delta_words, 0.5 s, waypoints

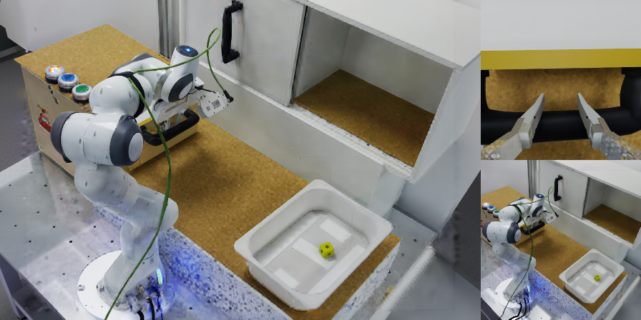R -167 1116 1424, -17 98 14, 67 1 74, 43. Camera 1264, 4 66 75, 100 -6 0

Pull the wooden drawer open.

R right 1 up 6 near 6 tipright 1 close 1
